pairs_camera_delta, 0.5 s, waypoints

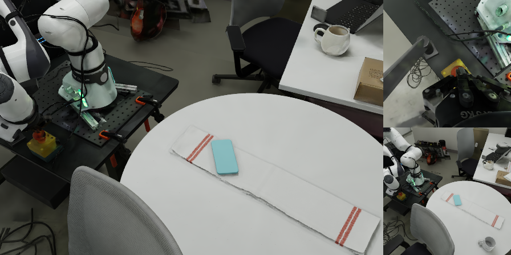R -496 7 1191, -13 29 95, 94 -26 21, 0. Camera 959, -2 -69 -72

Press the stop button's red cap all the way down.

position x=+0 y=+2 z=+2 rotation rx=+0.2 ry=-0.5 rz=-0.1
